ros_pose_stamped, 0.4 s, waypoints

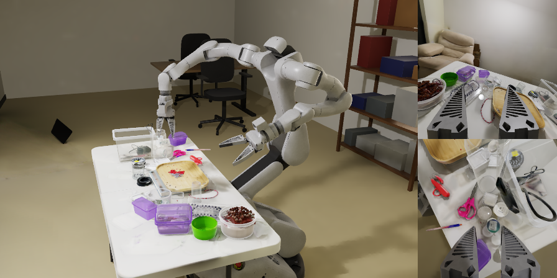R 469 -420 94, 4 9 -100, 90 -44 0, 72. L 355 255 219, 93 -1 -37, 10 -95 29, 119. Camera 958 1691 856, -32 -88 -34, -94 34 0
right_pose: {position: {x: 0.4688, y: -0.4199, z: 0.0938}, orientation: {x: -0.846, y: -0.530, z: -0.041, w: 0.025}}
right_gripper: {position: 0.0716}
left_pose: {position: {x: 0.3554, y: 0.2549, z: 0.2185}, orientation: {x: 0.819, y: 0.127, z: 0.551, w: 0.094}}
left_gripper: {position: 0.1190}

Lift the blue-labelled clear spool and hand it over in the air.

right_pose: {position: {x: 0.4852, y: -0.4277, z: 0.0621}, orientation: {x: -0.841, y: -0.539, z: -0.039, w: 0.022}}
right_gripper: {position: 0.0730}
left_gripper: {position: 0.1189}
